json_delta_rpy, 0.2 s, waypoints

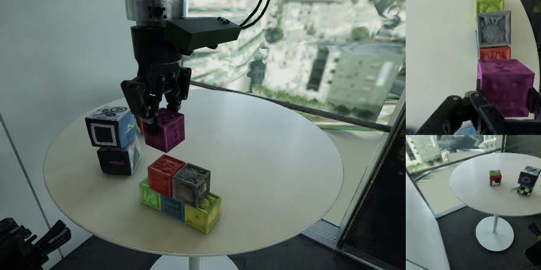R 431 -139 195, 0 0 -100, -100 -2 0, 50. Camera 160 -412 389, 72 49 -49, 58 -82 3

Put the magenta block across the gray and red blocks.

{"arm": {"position": {"x": 1.8, "y": -23.3, "z": -18.0}, "rotation": {"roll": 0.1, "pitch": 0.5, "yaw": 2.5}, "grip": 0.10}}
